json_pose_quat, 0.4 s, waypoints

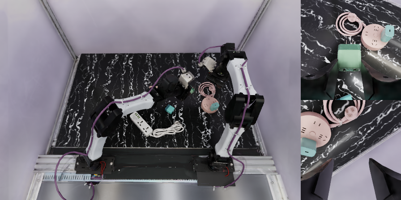R 411 -369 169, 29 -2 -96, 81 -52 26, 65. L 357 -179 158, 48 -80 -36, -85 -53 2, 41. Camera -161 1 955, 50 2 -87, 1 -100 -2
{"right": {"position": [0.411, -0.369, 0.169], "rotation": [0.081, 0.863, 0.483, 0.123], "gripper": 0.065}, "left": {"position": [0.357, -0.179, 0.158], "rotation": [0.284, 0.723, -0.396, 0.490], "gripper": 0.041}}

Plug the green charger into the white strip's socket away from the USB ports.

{"right": {"rotation": [0.081, 0.863, 0.483, 0.122], "gripper": 0.066}, "left": {"position": [0.252, -0.050, 0.137], "rotation": [0.157, 0.861, -0.425, 0.231], "gripper": 0.026}}
